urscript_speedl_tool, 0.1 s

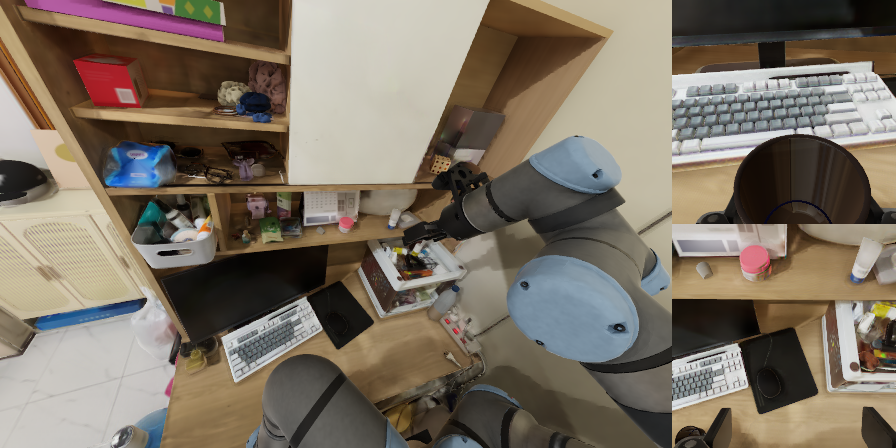R 256 326 394, -16 87 47, 95 1 31, 87. L -2 889 266, -40 47 79, 89 0 45, 72. Camera 971, 10 61 79, 99 -15 0

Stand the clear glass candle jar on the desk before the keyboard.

speedl(in_tool([0.000, 0.000, 0.000, 0.00, 0.00, 0.00]), a=5) # right
rq_move(1) # right
speedl(in_tool([0.000, 0.000, 0.000, 0.00, 0.00, 0.00]), a=5) # left
rq_move(165) # left
